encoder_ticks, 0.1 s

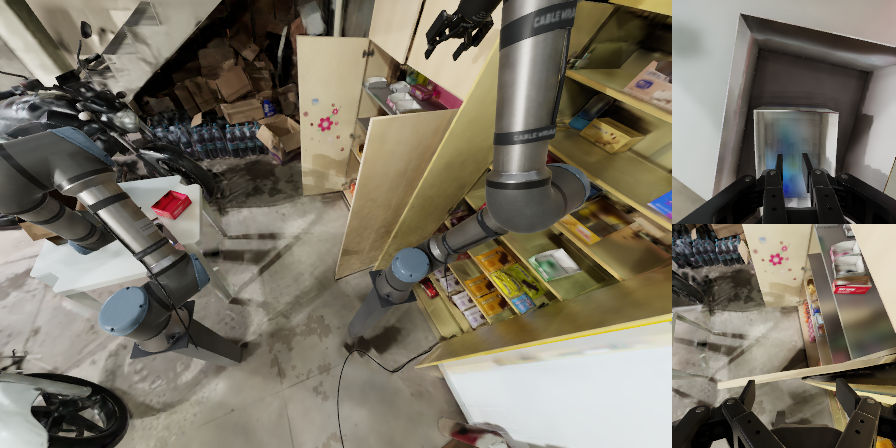R joints -72 -78 -47 -119 82 15, 379 -483 907, 45 0 -89, 1 -100 0, 88. L joints -52 -133 -118 -19 90 -12, 489 643 40, 0 0 -100, 76 -65 0, 24. Camera -274 -24 1078, 57 -21 -79, -21 -97 11
1228,1160,1510,692,2985,2222,88,1454,535,705,1829,3075,1912,24

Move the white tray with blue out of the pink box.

1228,1160,1510,692,2985,2222,88,1453,531,707,1830,3075,1911,65
